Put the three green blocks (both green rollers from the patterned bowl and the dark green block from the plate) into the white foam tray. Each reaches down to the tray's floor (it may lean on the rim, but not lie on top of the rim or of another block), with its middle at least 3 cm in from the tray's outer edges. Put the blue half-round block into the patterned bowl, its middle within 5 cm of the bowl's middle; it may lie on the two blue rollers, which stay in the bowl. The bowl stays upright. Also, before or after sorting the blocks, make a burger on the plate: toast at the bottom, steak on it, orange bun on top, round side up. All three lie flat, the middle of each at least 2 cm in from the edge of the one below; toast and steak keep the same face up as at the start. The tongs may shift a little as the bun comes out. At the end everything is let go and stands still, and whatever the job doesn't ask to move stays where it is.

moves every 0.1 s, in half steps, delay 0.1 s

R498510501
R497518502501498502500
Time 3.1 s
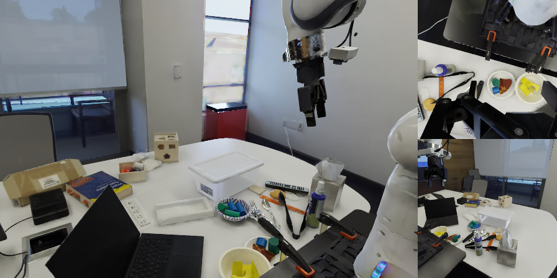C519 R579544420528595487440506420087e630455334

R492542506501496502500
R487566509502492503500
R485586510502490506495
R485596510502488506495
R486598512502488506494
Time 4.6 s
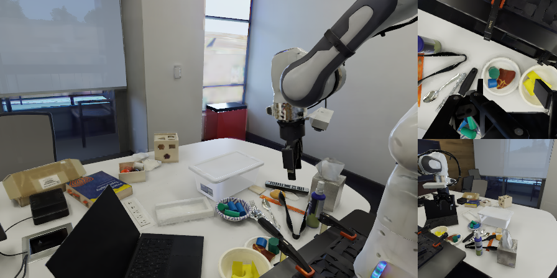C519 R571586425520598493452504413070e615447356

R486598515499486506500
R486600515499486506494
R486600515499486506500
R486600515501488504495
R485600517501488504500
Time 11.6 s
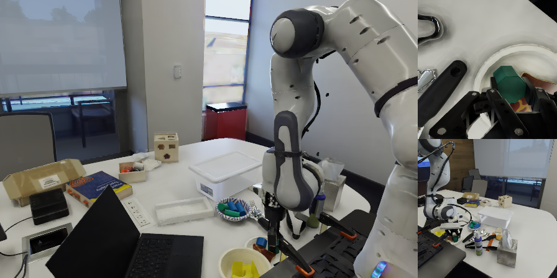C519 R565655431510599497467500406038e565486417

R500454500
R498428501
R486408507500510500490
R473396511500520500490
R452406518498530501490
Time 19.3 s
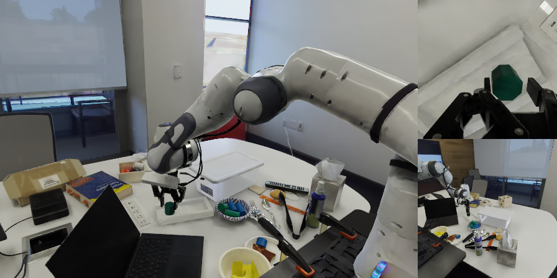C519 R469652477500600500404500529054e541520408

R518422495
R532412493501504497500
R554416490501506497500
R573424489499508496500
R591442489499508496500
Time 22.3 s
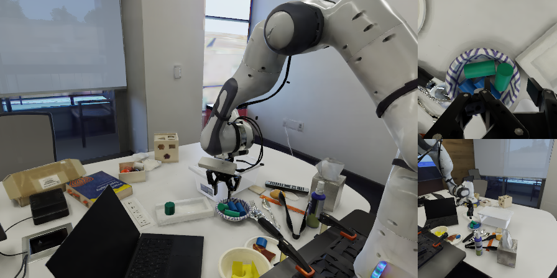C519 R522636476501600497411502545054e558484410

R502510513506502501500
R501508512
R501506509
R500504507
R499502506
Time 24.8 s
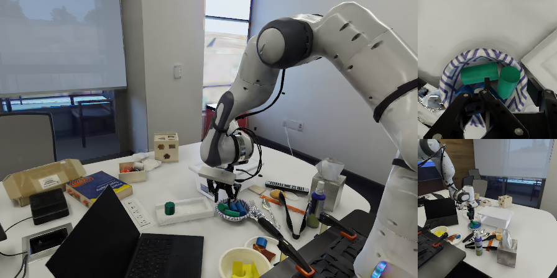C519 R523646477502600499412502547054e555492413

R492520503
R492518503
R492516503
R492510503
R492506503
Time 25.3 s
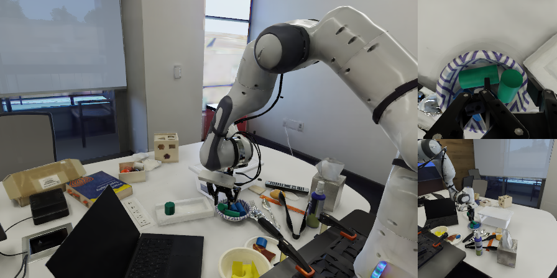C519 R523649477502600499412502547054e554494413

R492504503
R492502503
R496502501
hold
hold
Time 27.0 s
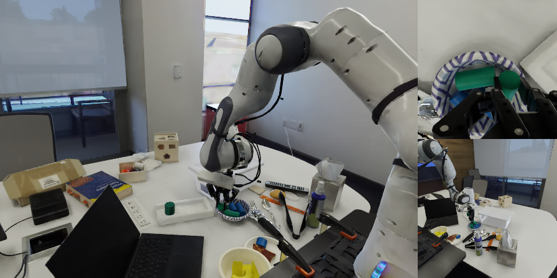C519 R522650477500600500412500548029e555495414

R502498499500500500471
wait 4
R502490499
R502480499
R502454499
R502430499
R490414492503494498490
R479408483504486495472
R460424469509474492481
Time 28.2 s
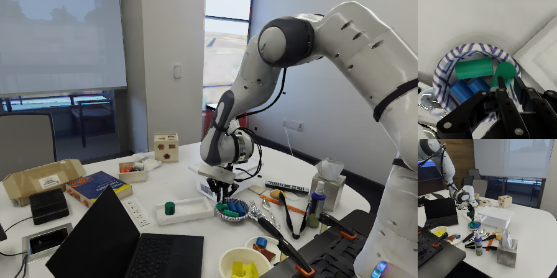C519 R521643479499600502412498547014e556490412

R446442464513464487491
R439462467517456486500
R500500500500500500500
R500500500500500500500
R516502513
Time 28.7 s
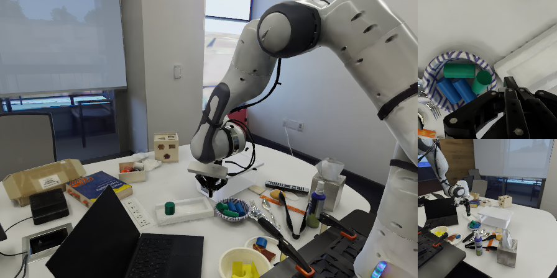C519 R512635474500600508405498532000e552485404

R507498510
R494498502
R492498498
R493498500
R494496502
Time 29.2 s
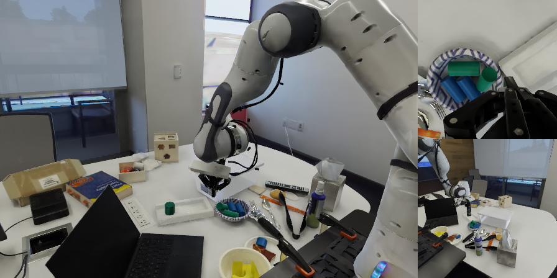C519 R514636475500600507406498534000e553485405

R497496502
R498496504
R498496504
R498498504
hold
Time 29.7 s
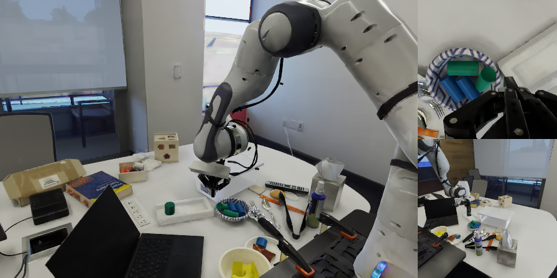C519 R513635475500600507405498532000e553485405

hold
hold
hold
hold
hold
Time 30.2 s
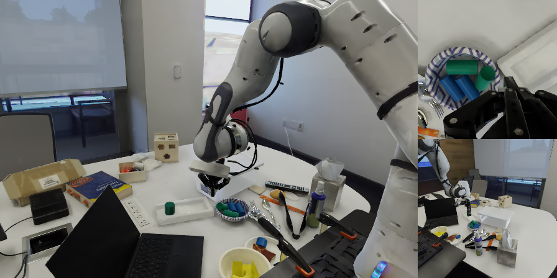C519 R513635476500600508406498533000e554485405

hold
R502494499497504499500
R502486499497508499500
R519478504493520500524
R534474508490528500524
R537476509490526500522
R534490508491524501540
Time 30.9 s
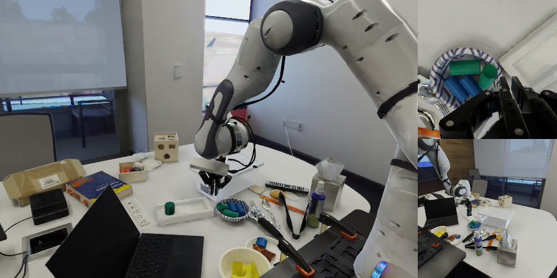C519 R515633477501600506409498541016e555484406

R526506502491522501533
R518516498491520501529
R513520494492518503522
R509524496494516502513
R505522497494512502500
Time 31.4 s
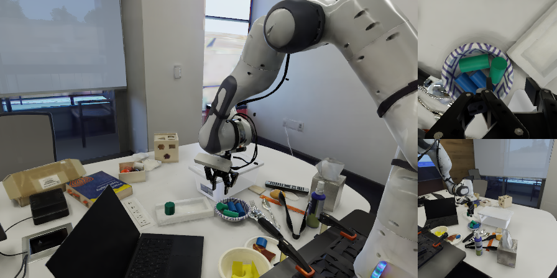C519 R520633478501600502414500552051e557483407

R501524497496508501500
R496526498497504502500
R493528497
R493524497
R494520502
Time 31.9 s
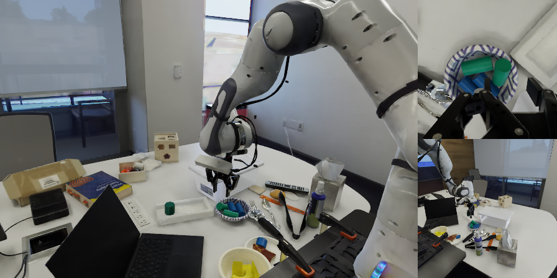C519 R521635478501600501416501554054e557484408

R494514502
R493512504
R494510502
R494510502
R497510502
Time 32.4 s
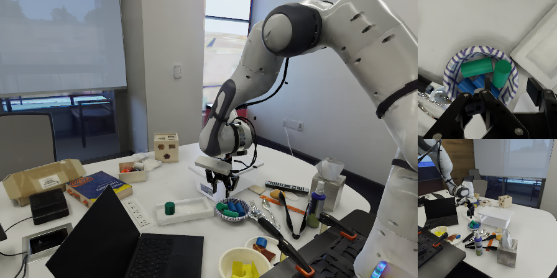C519 R521636478501600500417501555054e557485409

R497508502
R498506501
hold
hold
hold
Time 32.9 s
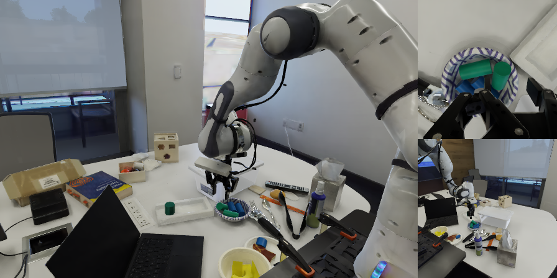C519 R521638478500600500417500555054e556486409

hold
R502504499502502499500
R504510499
R506522498502506499500
R508534497502506499500
R506538498
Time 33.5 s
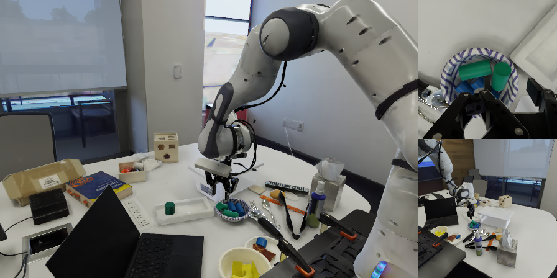C519 R521639478500600500417500556054e556487410

R502540499
R498538501
R498532504
R498526504
R498524504
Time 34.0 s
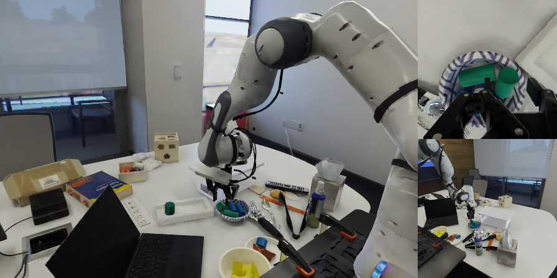C519 R521646477501600501417500556054e554492411

R498522504
R498520504
R498518504
R499514503
R499510503
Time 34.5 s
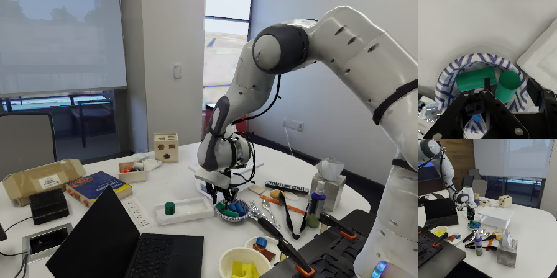C519 R521649477501600501417500556054e553494412

R499506503
R499504503
hold
hold
hold
hold
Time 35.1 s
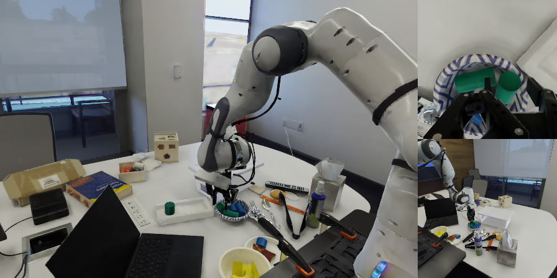C519 R521650477501600501418500557054e553495413

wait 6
R501502502
R501504502
R501504502
hold
hold
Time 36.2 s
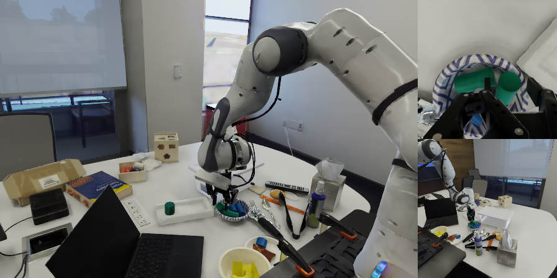C519 R521650478500600500418500557054e553496413

hold
hold
hold
R501500502499500498460
R501500502499500498460
R503500501499500498460
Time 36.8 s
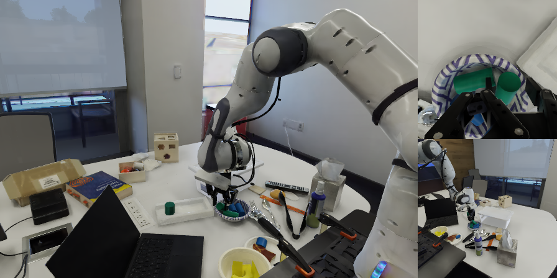C519 R521651478500600501418500558046e553496413

R502500499499500498460
R503500498499500498469
R503500498499500498471
R503500498499500498471
R503500498499500498471
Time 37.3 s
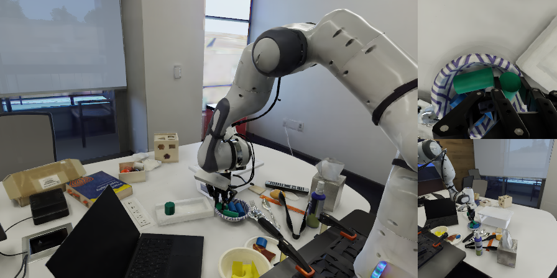C519 R521651478500600501418500558029e553496413

hold
hold
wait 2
R502490499
R499480498
R499454498
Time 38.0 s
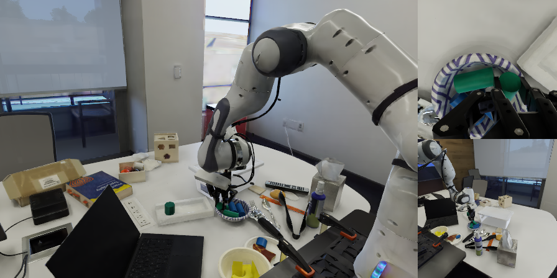C519 R521651478501600500418501558029e553495413

R497428499
R483412492503492501490
R472402480504486499490
R456418467509474496490
R446436459514464493490
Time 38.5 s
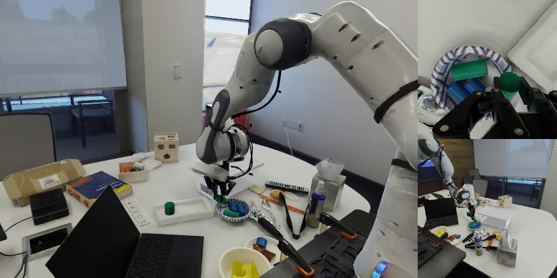C519 R518641480502600502416500554029e553491409

R439456459519458492490
R436470466520454491490
R435480479524454493490
R433486490527452496490
R432496503526452499490
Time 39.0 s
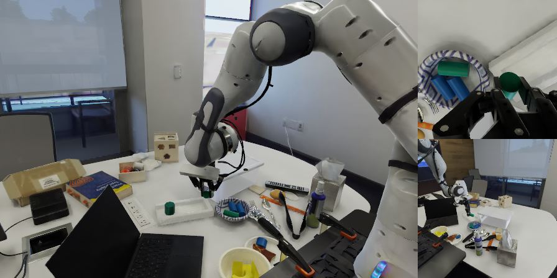C519 R506635474507599514404502529029e547488399

R431504508527450501490
R432516517527448501490
R429522524527446501490
R431536527527446504490
R434548528528446505490
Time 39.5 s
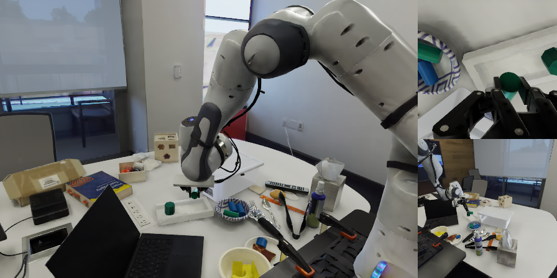C519 R494636475502595530400502501029e541493393

R449556525525452505490
R464558522521458505490
R472546516518468505490
R478536515512478504490
R482528512508484504490
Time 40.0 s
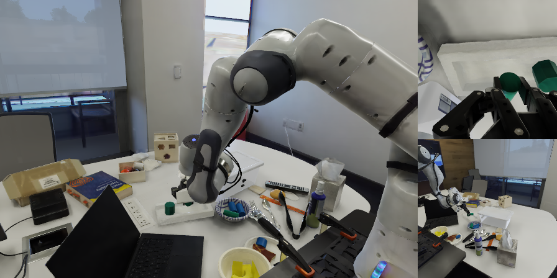C519 R488646477493591540402502478029e536504393

R481520508505488504490
R483516507503490505490
R485514506503492505490
R487510506503492505490
R487510506503494505490
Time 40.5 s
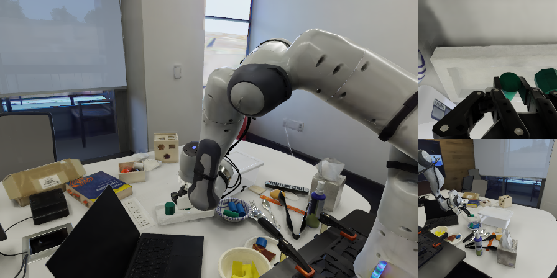C519 R488651478492591541403502475029e534509393

R487510506503494505490
R487508506502494506490
R489506505502494506490
R489502505502496506490
R489500505502496506490
